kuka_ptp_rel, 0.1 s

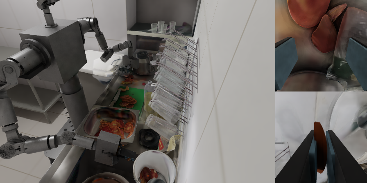R joints 119 -61 52 83 -21 -27 -34, 604 -445 249, 98 8 -20, -19 -13 -97, 8. L joints -96 -73 107 -120 -21 119 79, 313 461 63, 0 0 -100, -96 27 0, 60. Camera 726 -793 888, -21 75 -63, 96 27 0

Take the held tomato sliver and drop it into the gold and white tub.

R: PTP_REL {A1 0.61, A2 -0.66, A3 -0.08, A4 -1.49, A5 -0.19, A6 0.40, A7 -0.13}
R: GRIP(6.6)
L: GRIP(20.2)
